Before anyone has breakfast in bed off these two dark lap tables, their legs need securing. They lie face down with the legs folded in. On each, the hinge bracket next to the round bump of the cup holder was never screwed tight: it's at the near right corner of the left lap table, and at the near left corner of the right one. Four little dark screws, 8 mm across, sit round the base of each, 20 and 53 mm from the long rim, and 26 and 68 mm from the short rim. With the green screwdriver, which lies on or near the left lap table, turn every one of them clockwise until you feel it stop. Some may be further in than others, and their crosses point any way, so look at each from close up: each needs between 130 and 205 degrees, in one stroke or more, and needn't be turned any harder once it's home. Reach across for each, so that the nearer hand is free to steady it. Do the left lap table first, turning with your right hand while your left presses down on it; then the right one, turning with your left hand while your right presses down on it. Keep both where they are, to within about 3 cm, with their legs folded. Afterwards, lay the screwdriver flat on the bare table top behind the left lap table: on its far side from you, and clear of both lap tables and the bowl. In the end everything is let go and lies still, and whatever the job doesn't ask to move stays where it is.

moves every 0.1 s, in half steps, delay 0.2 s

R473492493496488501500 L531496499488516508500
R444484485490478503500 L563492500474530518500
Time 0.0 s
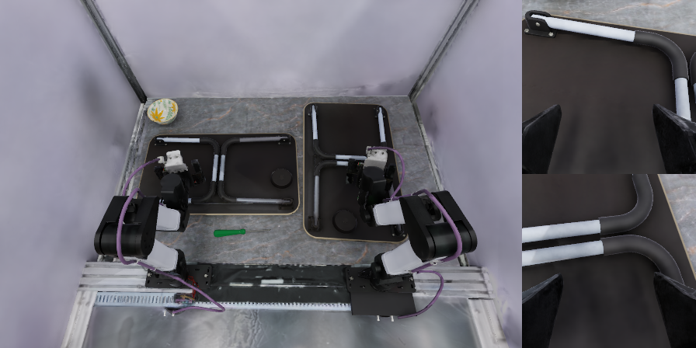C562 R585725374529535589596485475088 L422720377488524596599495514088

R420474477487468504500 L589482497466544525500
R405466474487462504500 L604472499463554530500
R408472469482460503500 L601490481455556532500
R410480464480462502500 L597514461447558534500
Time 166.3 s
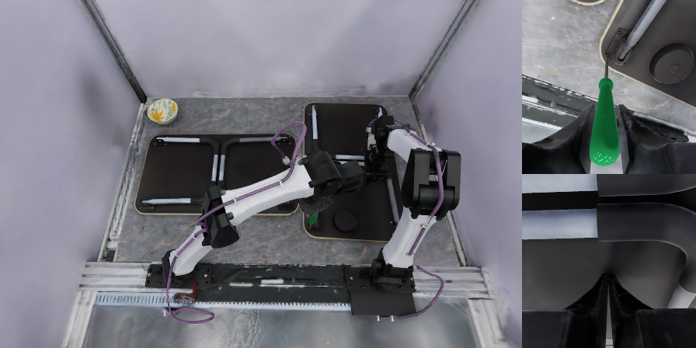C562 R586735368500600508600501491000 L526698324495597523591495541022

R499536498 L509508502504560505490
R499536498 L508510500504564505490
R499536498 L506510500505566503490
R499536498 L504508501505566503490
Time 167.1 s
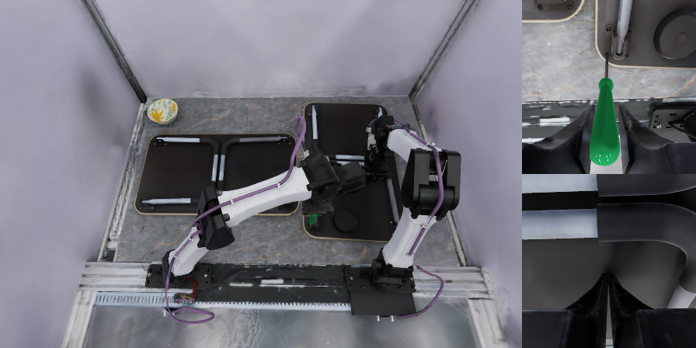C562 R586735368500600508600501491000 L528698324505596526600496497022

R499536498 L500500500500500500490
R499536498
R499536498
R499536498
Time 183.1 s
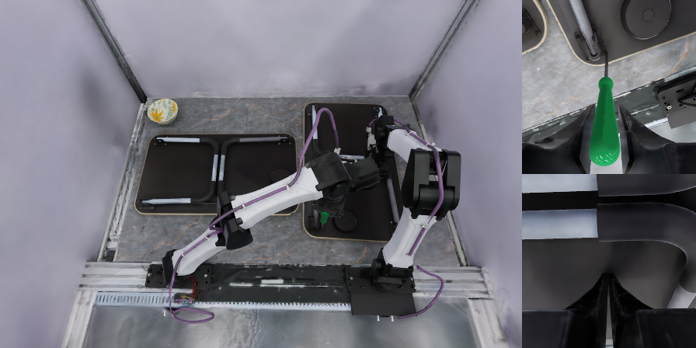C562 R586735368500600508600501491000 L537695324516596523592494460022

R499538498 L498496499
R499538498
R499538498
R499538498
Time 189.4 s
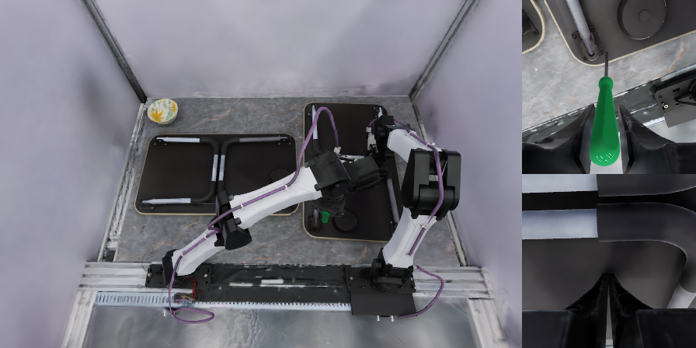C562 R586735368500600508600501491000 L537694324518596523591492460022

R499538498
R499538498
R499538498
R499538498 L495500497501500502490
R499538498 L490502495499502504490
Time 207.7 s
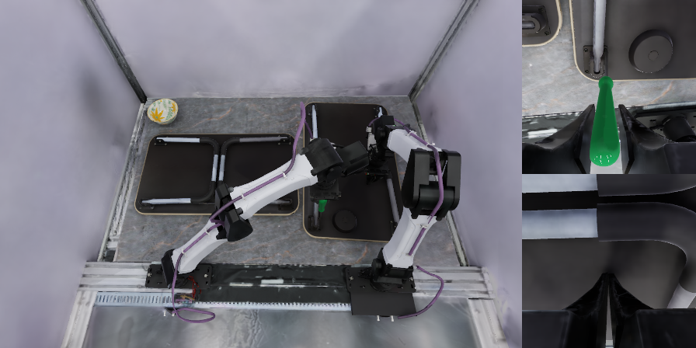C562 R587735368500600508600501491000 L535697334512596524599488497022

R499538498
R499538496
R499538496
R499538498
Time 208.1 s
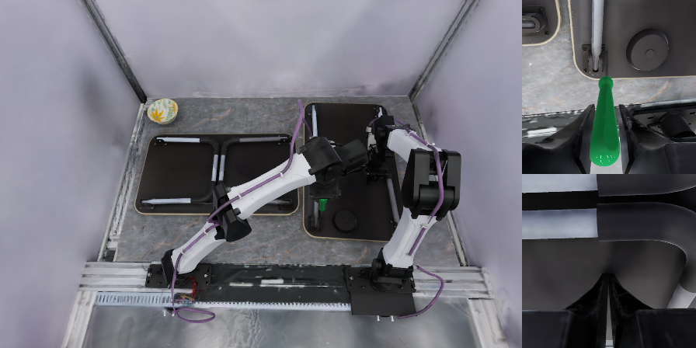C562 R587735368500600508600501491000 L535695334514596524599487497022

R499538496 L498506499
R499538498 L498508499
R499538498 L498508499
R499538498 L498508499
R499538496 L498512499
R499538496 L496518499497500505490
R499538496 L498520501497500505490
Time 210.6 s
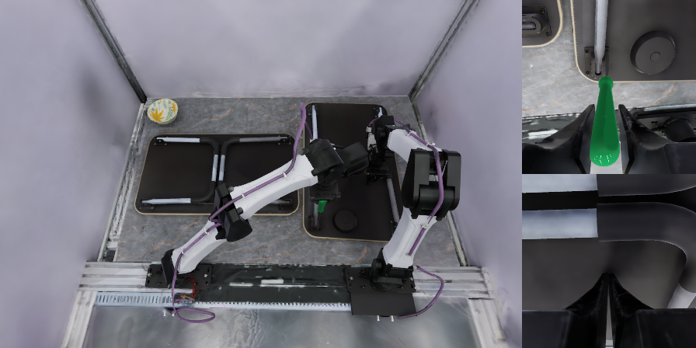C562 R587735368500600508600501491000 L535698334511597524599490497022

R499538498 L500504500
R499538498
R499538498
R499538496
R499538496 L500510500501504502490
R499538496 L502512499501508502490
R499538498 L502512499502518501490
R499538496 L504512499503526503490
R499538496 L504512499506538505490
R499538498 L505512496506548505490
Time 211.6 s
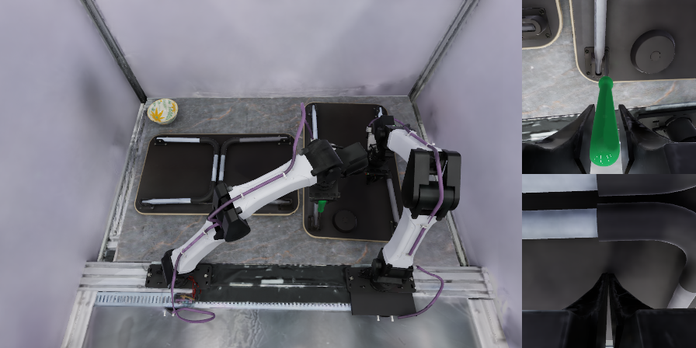C562 R587735368500600508600501491000 L535698334512596524599489495022

R499538496 L505512496508556506490
R499538496 L505510496508560506490
R499538496 L505512496510562505490
R499538498 L505512494510562505490
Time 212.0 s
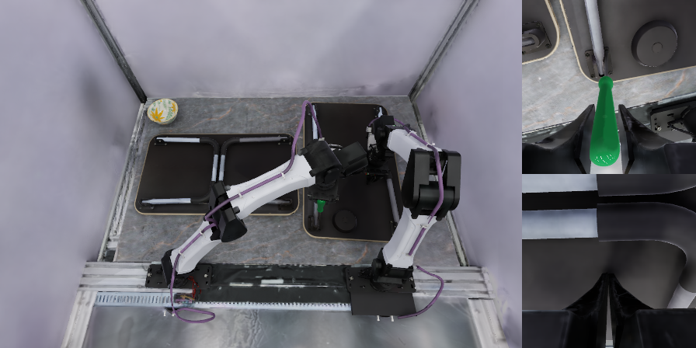C562 R587735368500600508600501491000 L535698334516596523597490478022

R499538498 L505512494508546506490
R499538496 L503510497506532507490
R499538496 L502510499504518505490
R499538498 L500512500504512505490
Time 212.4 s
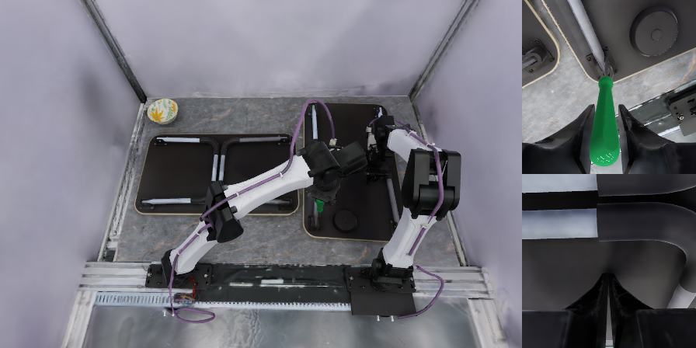C562 R587735368500600508600501491000 L535698334521595522588491454022

R499538496 L500500500500500500490
R499538496 L500500500
R499538496
R499538498
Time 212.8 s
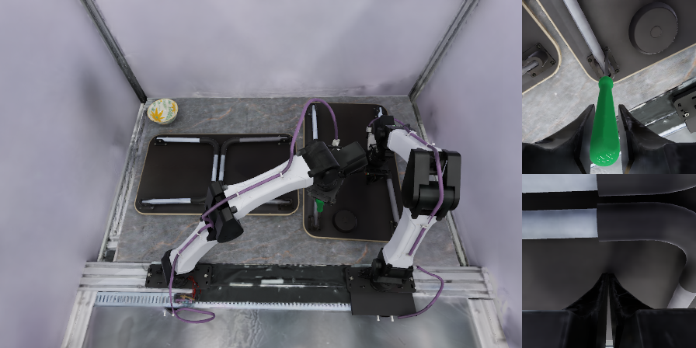C562 R587735368500600508600501491000 L535698334522595521585491449022

R499538496
R499538496
R499538496
R499538496
R499538496
R499538498
R499538496
R499538496
R499538496 L500500500502516501490
R499538496 L502502499504532501490
R499538496 L504504499507546502490
R499538496 L504504499507556504490
R499536496 L504502499507560504490
R499536498 L504504499507562504490
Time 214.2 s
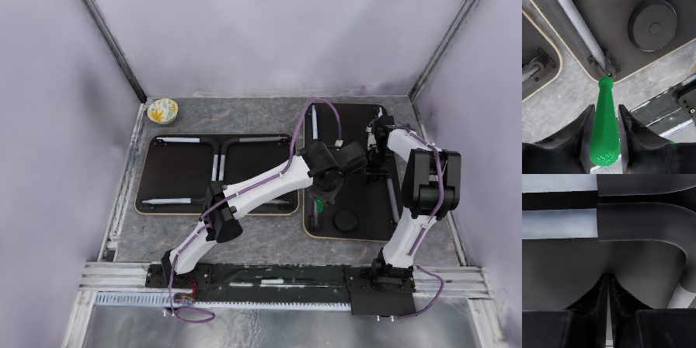C562 R587735368500600508600501491000 L536698334524595520582492443022

R499536496 L504504499509564504490
R499536496 L503504497509566504490
R499536496 L503506497509566504490
R499536496 L502506499510566505490
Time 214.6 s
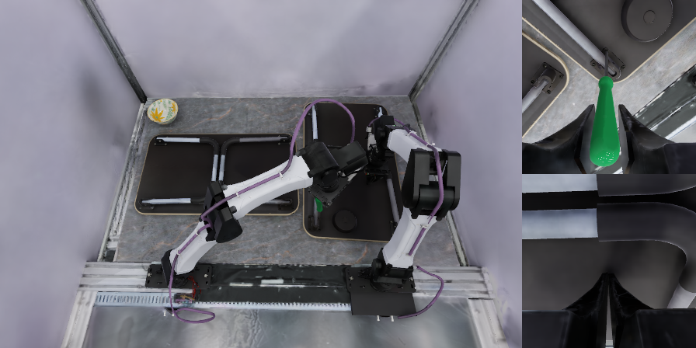C562 R587735368500600508600501491000 L536698334528595516563494423022

R499536496 L502508499510566505490
R499536498 L502510499510566505490
R499536496 L502512499510566505490
R499536496 L502512501510566505490
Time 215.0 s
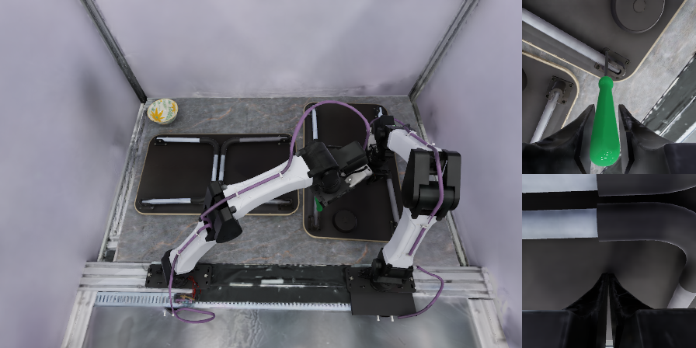C562 R587735368500600508600501491000 L537698334531595510540497409022

R499536498 L502510501510566505490
R499536496 L502510501510566505490
R499536496 L502510499510568507490
R499536496 L502510499510566507490
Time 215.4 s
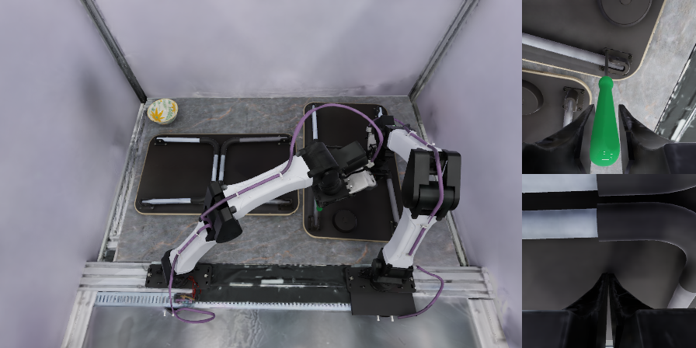C562 R587735368500600508600501491000 L537698333532595505515500401022

R499536496 L502512499510566507490
R499536496 L502514499510566505490
R499534496 L502518499510566505490
R499534496 L504518499510566507490
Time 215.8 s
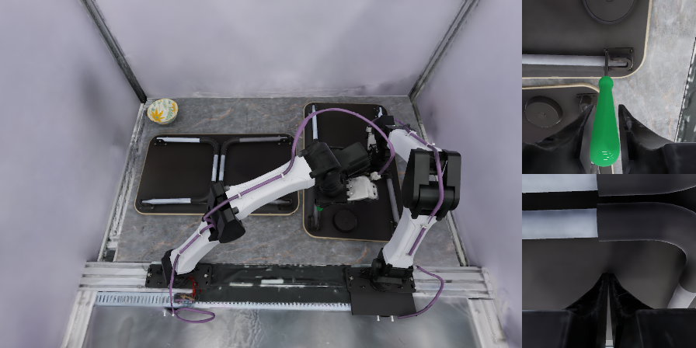C562 R587735368500600508600501491000 L538698333532595500491503400022

R499534496 L504520499512566507490
R499534496 L504522499512566507490
R499534496 L504522499512566507490
R499534496 L504522499513566509490
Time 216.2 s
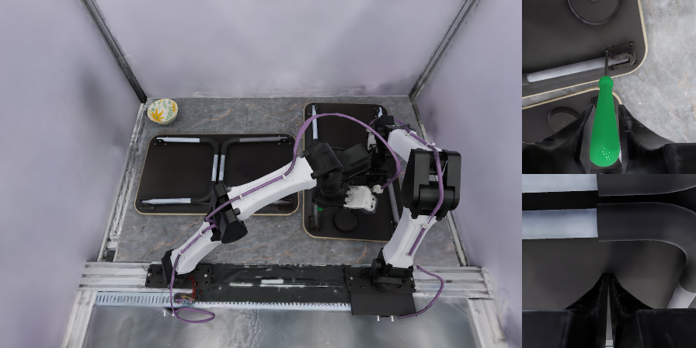C562 R587735368500600508600501491000 L538698332529595495462507408022

R499534496 L506522498513566509490
R499534496 L506522498513564509490
R499534496 L504522499513564509490
R499534496 L504524499513564509490
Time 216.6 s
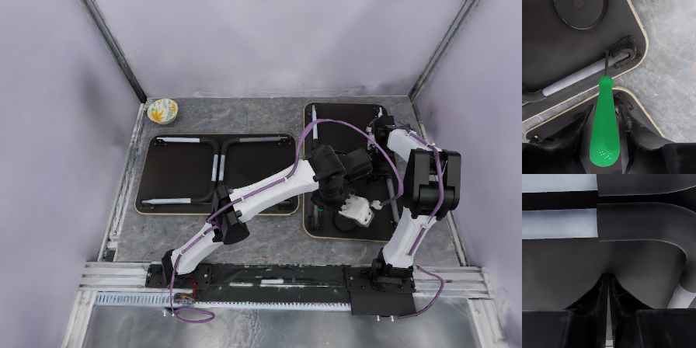C562 R587735368500600509600501491000 L538698330526596492439510421022

R499534496 L504522499514564511490
R499534496 L506524498515564510490
R499534496 L505524496516564512490
R499534496 L504526499518564511490
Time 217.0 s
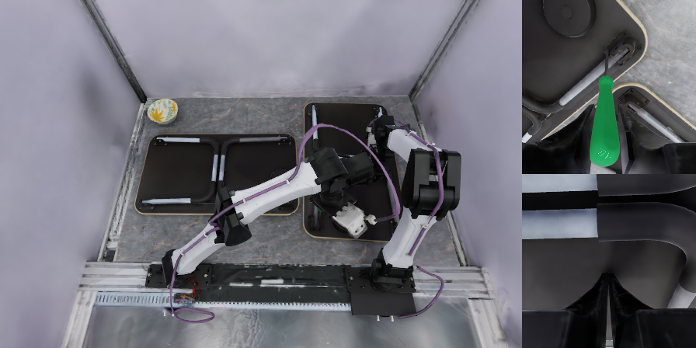C562 R587735368500600509600501491000 L538698329522597491422512438022

R499534496 L504528499518562513490
R499534496 L504528499518562513490
R499534496 L505530494518562513490
R499534496 L505528494518562513490
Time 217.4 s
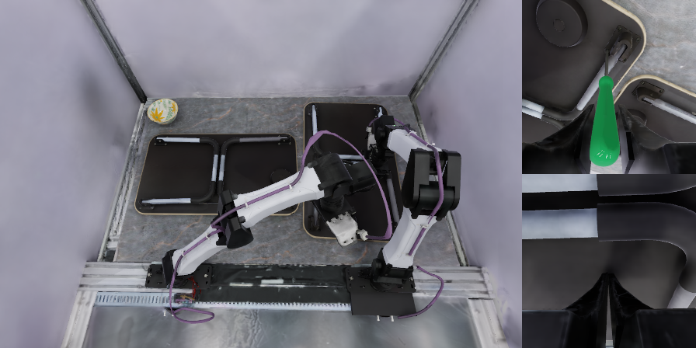C562 R587735368500600509600501491000 L539698327515599493407511464022

R499534496 L505528494521562515490
R499534496 L505528496522562517490
R499534496 L505530494522562517490
R499534496 L505526496520560519490
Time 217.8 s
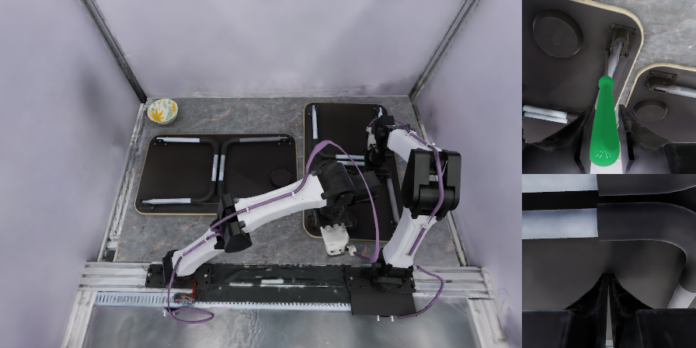C562 R587735368500600509600501491000 L539699324509600499401508490022

R498534492 L504522499515546514490
R498534492 L506520505507532510490
R498534492 L500500500500500500490
R498534492 L500500500500500500490
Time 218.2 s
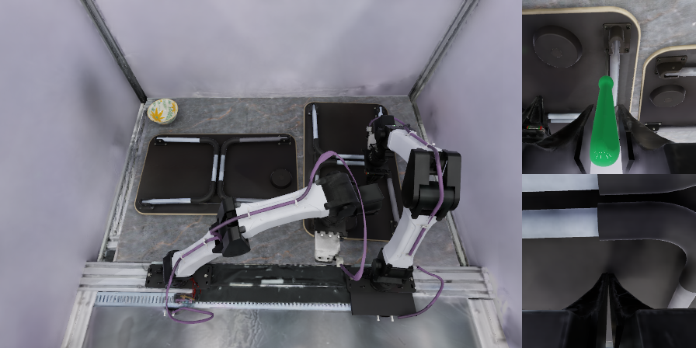C562 R587735368500600510600501491000 L539700322503600506401502513022

R498534492
R498534492
R498534492
R497536490 L499502496503512503490
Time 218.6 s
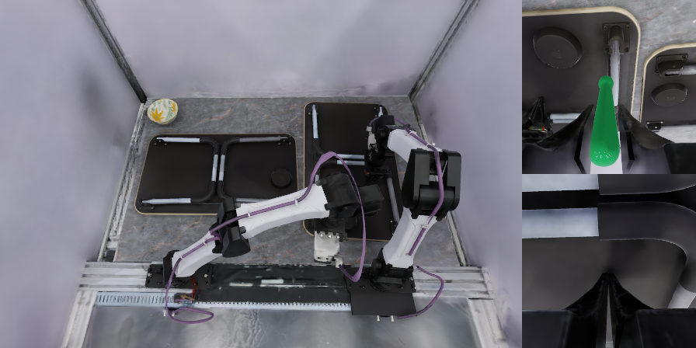C562 R587735368500600510600501491000 L539700322503600506401502514022

R498536492 L498506494508522506490
R498536492 L498508492511530509490
R498536492 L498508492514536513490
R498536492 L500500500500500500490
R498536492 L500500500500500500490
R498536492
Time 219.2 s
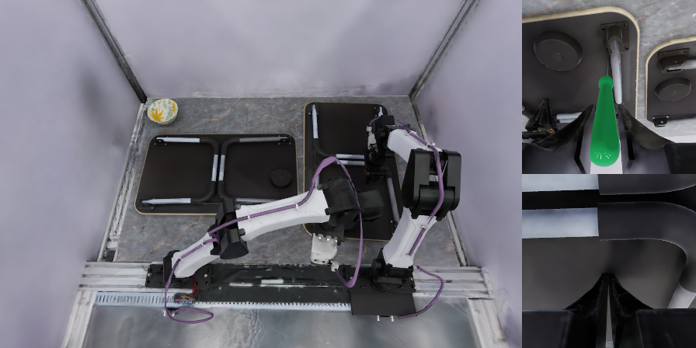C562 R587735368500600510600501491000 L538700321501600510402499520022

R497536490
R497536490
R497536490 L496486501493494496490
R497536490 L492472502489490491490
R497536490 L490460503488488487490
R497536490 L488448503489486484490
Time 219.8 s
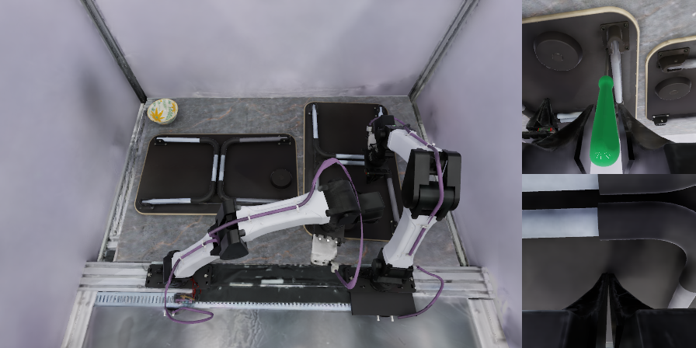C562 R587735369500600510600501491000 L539700320501599511402499520022

R498522492 L478434523486478479490
R498510492 L468420541484470475490
R498490492 L452402572480456468490
R498470492494500500500 L439388597481446464490
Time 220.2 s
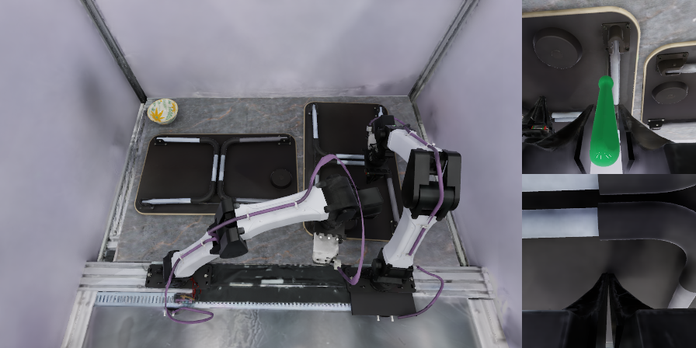C562 R587735369500600510600501491000 L538700322504600507401503513022

R499434488494500500514 L428378611480438460490
R499400490498500501507 L425374605477436457490
R498374471498500501539 L423384593475438457490
R498366451498500501531 L429398583472440454490
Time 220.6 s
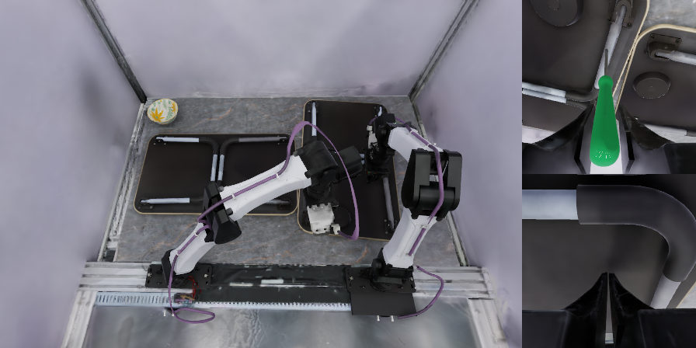C562 R587732368500600508600501491005 L530692341514599502402514485022

R497406449494500500525 L434416580470442453490
R498452457490500501500 L441428584470442448490
R498488473488500501500 L444434587473442443490
R499506484490500501500 L452438591476444440490
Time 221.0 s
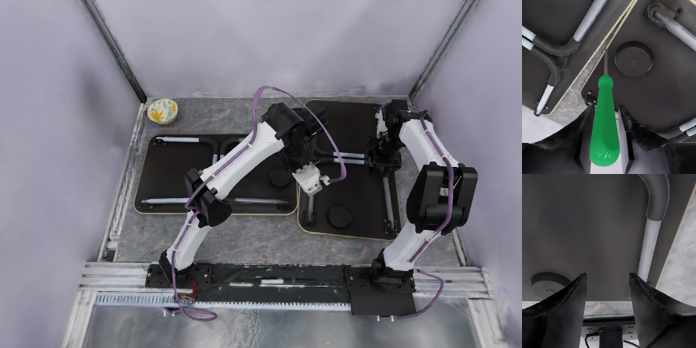C562 R587714365500599512600501491040 L519687358525597500414522454022

R500506492492500500500 L452442591478446438490
R501506496494500500500 L457440596481446437490
R499506498 L459446595481448435490
R500506500 L460444599485450434490
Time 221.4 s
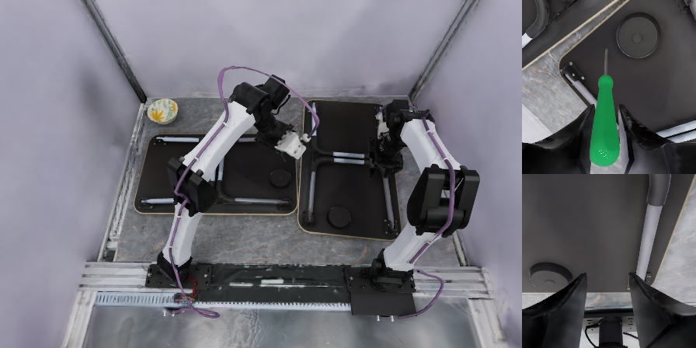C562 R586712362500600509600501491040 L503688379543590500443526422022

R501506502 L463446600486452431490
R501504502 L463450602487454433490
L464456606487456433490
L465466610487458433490
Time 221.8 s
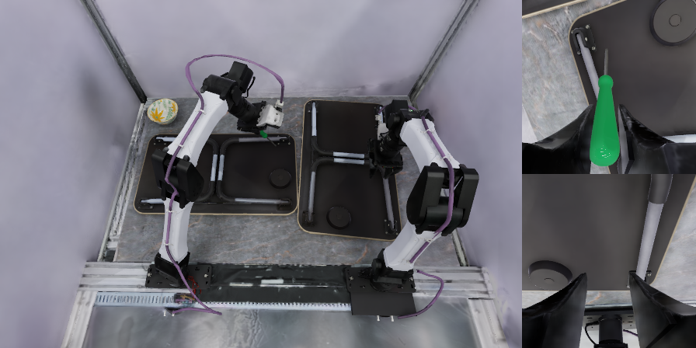C562 R586712362500600507600501491040 L490690397559580509477527406022

L467482614487462433490
L465488616487464433490
L465492616489468432490
L465490616493470433490
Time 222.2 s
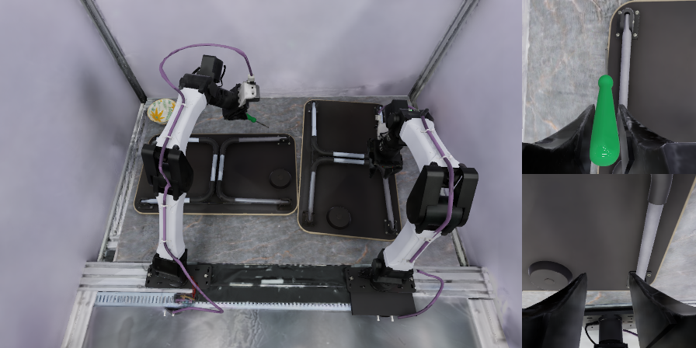C562 R586713362500600507600501491040 L478693415572566522511521403022

L469490615496474437490
L469490615501476439490
L476492605505482444490
L479488598510486449490
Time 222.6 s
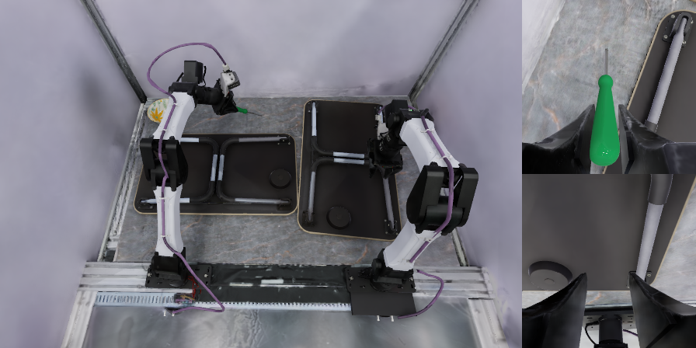C562 R586713362500600507600501491040 L468702430578554534535508407022

L494478571515496460490
L506470548520504469490
L512480526519508480490
L516494512518510484490
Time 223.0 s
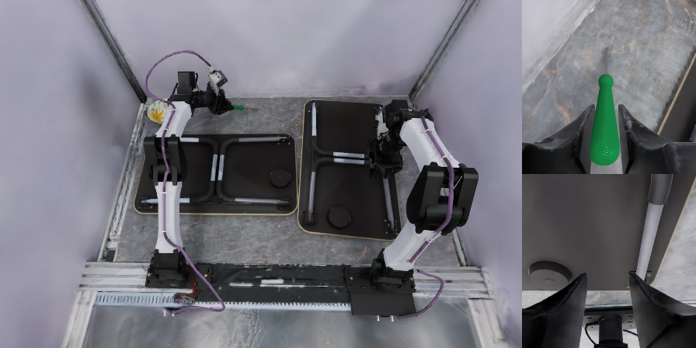C562 R586713362500600507600501491040 L461716445581539544550493414022

L514490504515510487490
L512486499512510490490
L510478497508508493490
L509478495507508494490
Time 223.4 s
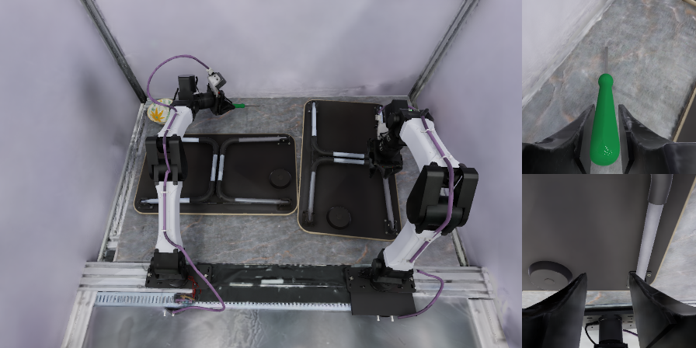C562 R586713362500600507600501491040 L462718448582533546550495414022

L509478495507508494490
L507476496507508494490
L507476494505508494490
L507476496505508496490
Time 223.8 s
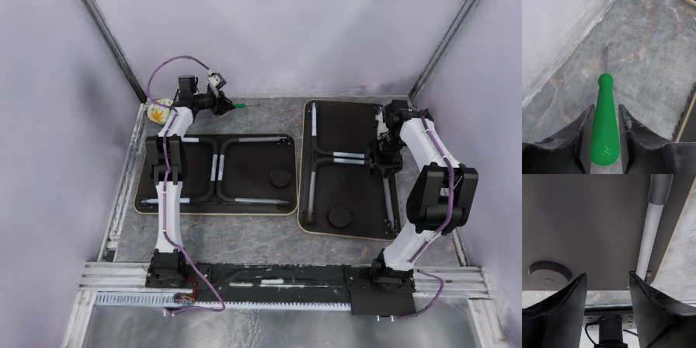C562 R586713362500600507600501491040 L462718448583532546550496413022

L505478496505506496490
L502480499506504498490
L501482502506502498490
L499482504
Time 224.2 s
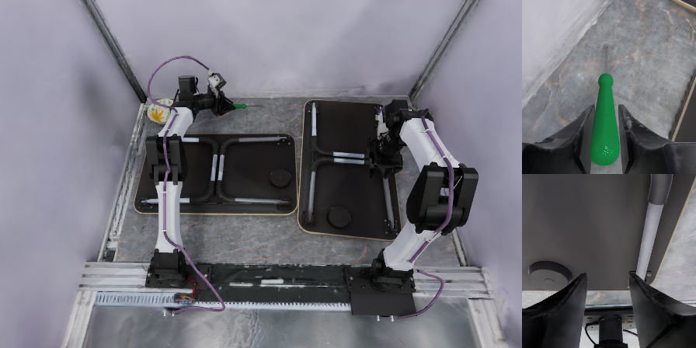C562 R586713362500600507600501491040 L463718447585531544547495412022

L497484505
L497486505
L497486505
L497488503
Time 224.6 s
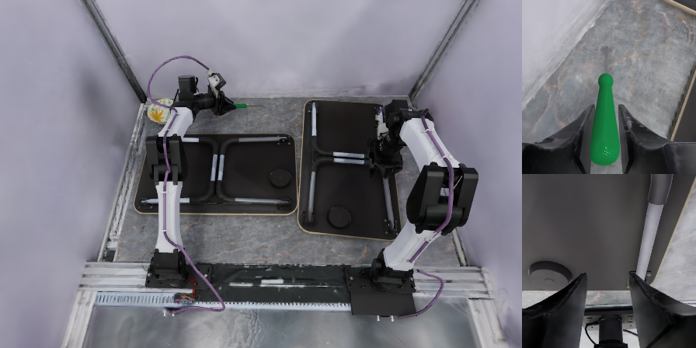C562 R586713362500600507600501491040 L463717447585530543546495412022

L499488502
L499488502
L501490502
L501490502
L501490502
L501490502
L501490502
L501490502
L501492502
L499510502502500501508
L499526502
L499546502
L498564501
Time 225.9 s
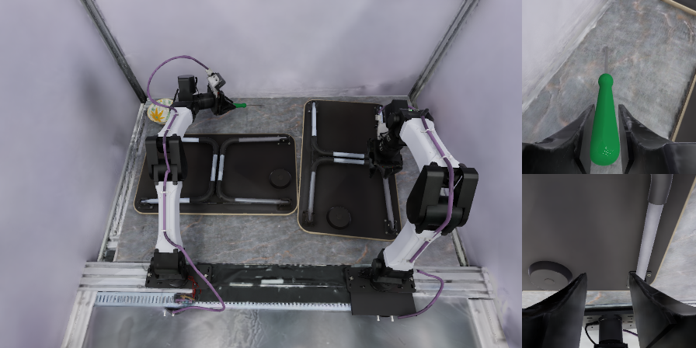C562 R586713362500600507600501491040 L463717447585529544547496412022

L497568497
L498584492494500502500
L498592492492498502500
L497600490492498500500
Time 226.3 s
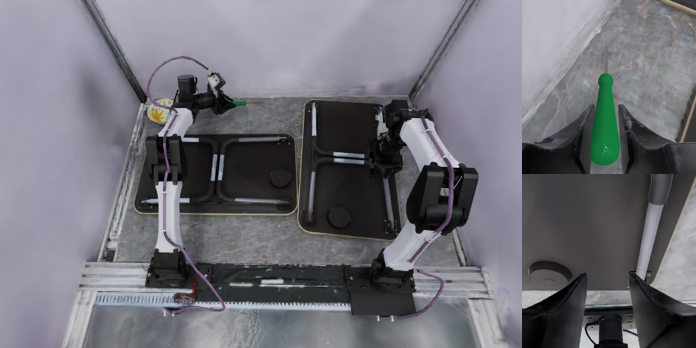C562 R586713362500600507600501491040 L463716449585527545547501412022

L495592491490498501500
L496590493490498501500
L496590493488498501500
L495598491486498502500
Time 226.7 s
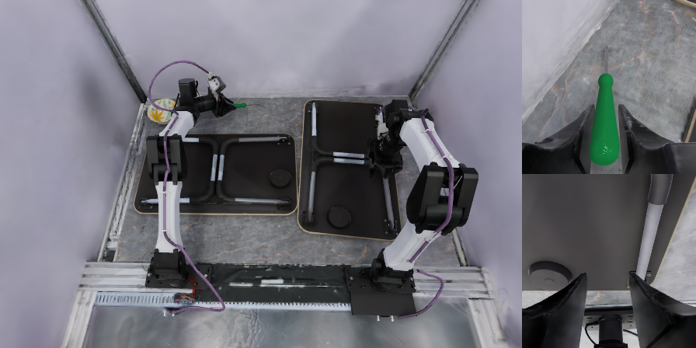C562 R586713362500600507600501491040 L463719449585526546547503412022

L497602488484498503500
L497608488484500503500
L496608487484498503500
L496606487484498503500
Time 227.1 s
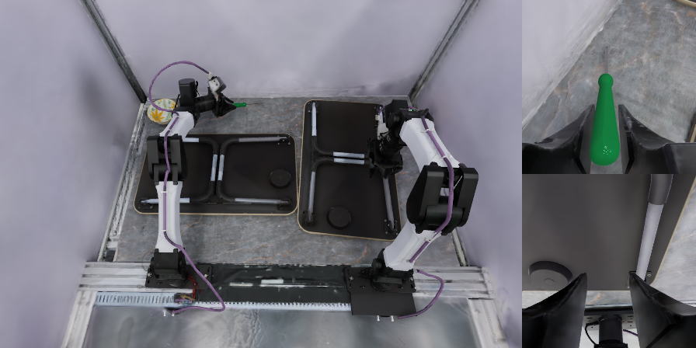C562 R586713362500600507600501491040 L463719449585525546547504412022

L496598487484498501500
L496596487482498501500
L496596487482498501500
L496594485482500501500
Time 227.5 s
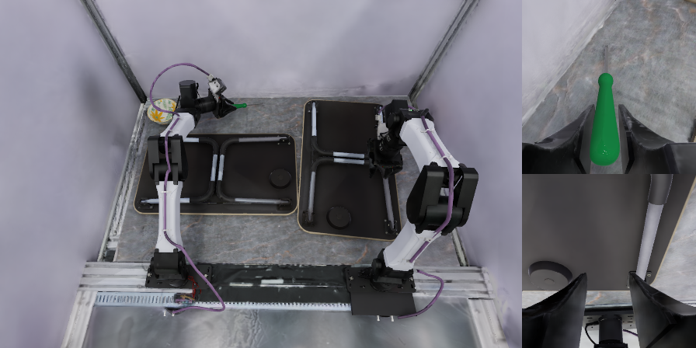C562 R586713362500600507600501491040 L463721449585525546547505412022

L496594485482500501500
L496588485482500501500
L498566486486500502500
L501534489492500500500
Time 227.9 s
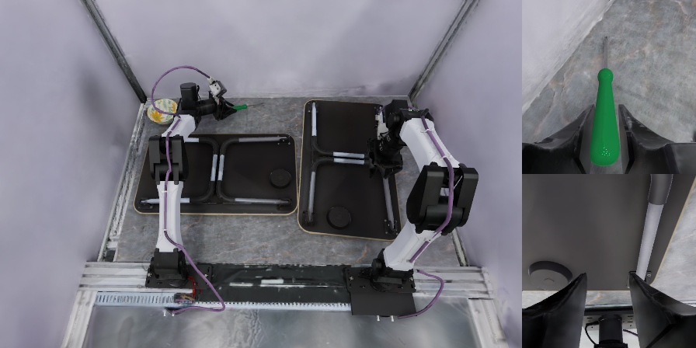C562 R586713362500600507600501491040 L463727449585526546547502412022

L501504496
L502490499
L502490499
L502490499
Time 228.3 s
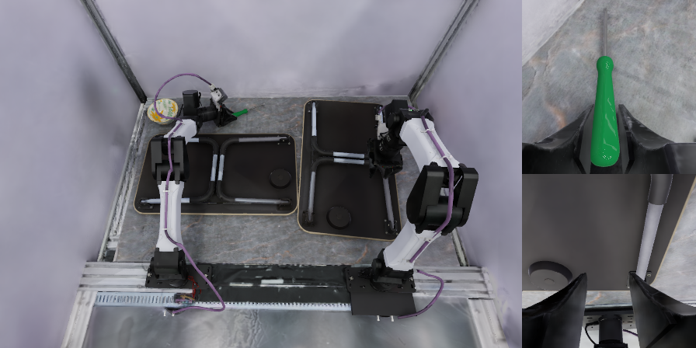C562 R586713362500600507600501491040 L462734447585528544547497412022

L502492499
L502492499
L502492499
L502492499
L502492499
L500492500
L500492500
L500492500
L500492500
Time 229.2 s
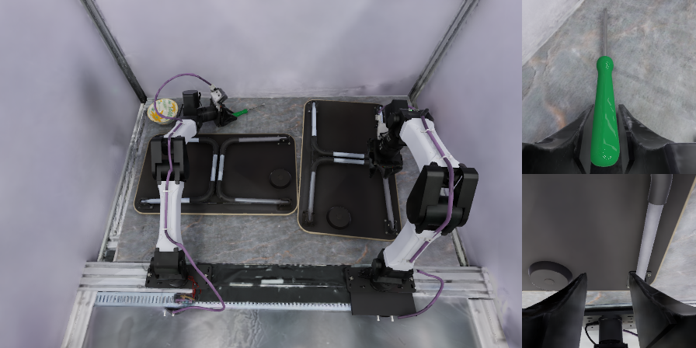C562 R586713362500600507600501491040 L462734447585528544547498412022

L500492500
L499492502
L501492502
L499494502
L499492502501500502514
L499494502
L501492504
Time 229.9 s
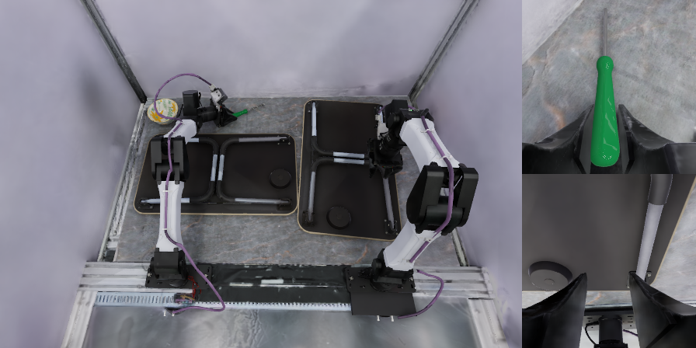C562 R586713362500600507600501491040 L462734447585529544547497412023

L500490506504498501490
L498490507504498501489
L498490507504498501491
L500490506
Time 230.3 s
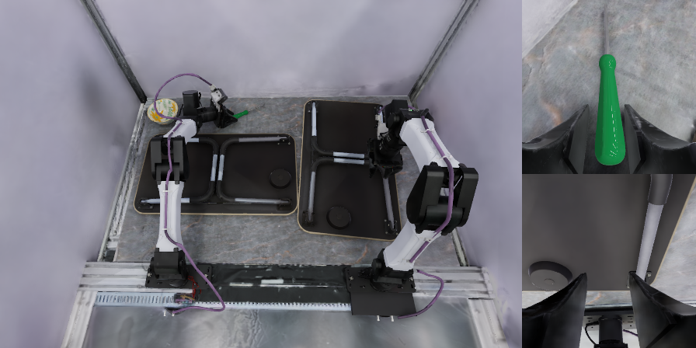C562 R586713362500600507600501491040 L462735446585530544547496412029

L500490506
L500490506
L500490506504500499512
L499492504504500499512
